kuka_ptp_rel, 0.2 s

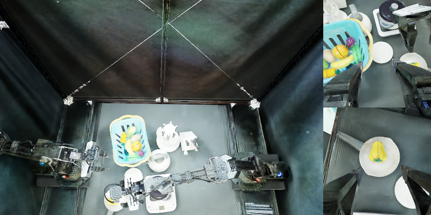R joints 11 40 -32 1 43 0, -141 185 140, -14 61 -78, 98 21 -1, 60. L joints -8 -62 58 7 44 -9, -8 248 226, -3 -76 -65, -100 4 0, 49. Camera -215 16 1249, 44 -1 -90, 1 -100 2

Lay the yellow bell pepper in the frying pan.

R: PTP_REL {A1 0.03, A2 -5.98, A3 4.84, A4 -0.03, A5 1.12, A6 0.06}
R: GRIP(60.3)
L: GRIP(49.9)
